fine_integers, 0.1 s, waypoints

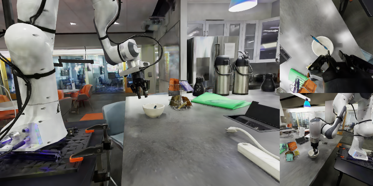R 421 302 116, 18 -14 -97, -75 62 -23, 43. Camera 282 -565 276, 14 98 -16, 99 -15 -4
42143,30181,11554,-12932,27321,-3181,4322

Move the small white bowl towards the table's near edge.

42822,29559,6044,-12831,27416,-3149,3953
